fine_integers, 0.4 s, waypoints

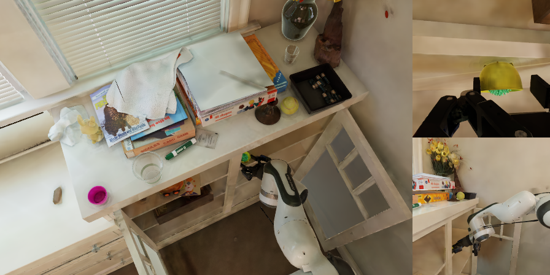R 840 -47 -353, 77 33 -55, -39 92 0, 63. Camera 353 269 979, 44 -11 -89, -25 -97 -1
83975,-4698,-35328,-4304,21142,2356,6338

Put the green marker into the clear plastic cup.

77918,-6027,-30721,-4649,21522,2577,6299
